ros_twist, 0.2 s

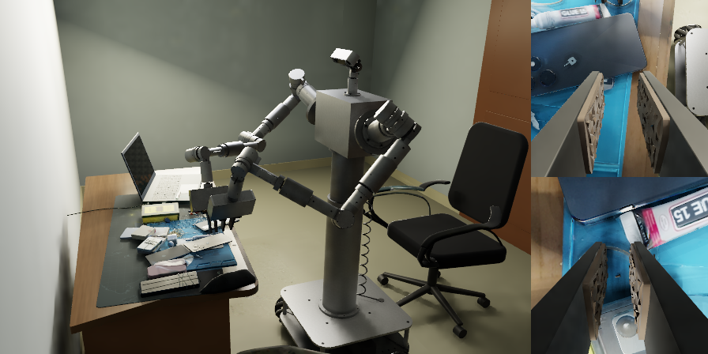R 556 48 16, 1 37 -93, 100 0 0, 13. L 541 192 93, 2 -50 -87, -100 -4 0, 20. Camera 938 1678 837, -32 -88 -34, -94 34 0

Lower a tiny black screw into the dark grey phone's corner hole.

right_twist: {linear: {x: 0.002, y: 0.004, z: 0.008}, angular: {x: 0.00, y: 0.00, z: 0.00}}
right_gripper: {position: 0.011}
left_twist: {linear: {x: 0.000, y: 0.000, z: 0.000}, angular: {x: 0.00, y: 0.00, z: 0.00}}
left_gripper: {position: 0.020}
